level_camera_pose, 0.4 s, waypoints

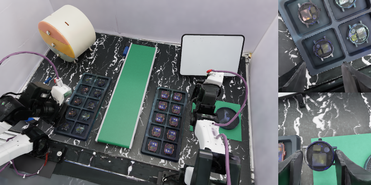R 278 755 503, 30 38 88, 95 0 -32, 41. L -323 789 405, 33 82 46, 81 0 -59, 45. Camera 888, 0 83 55, 100 0 0
R569689376530538588595500468041 L419697351533582546581500441045

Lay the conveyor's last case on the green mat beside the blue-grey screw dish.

R578708366528544585595500469022 L419697351533582546581500441044
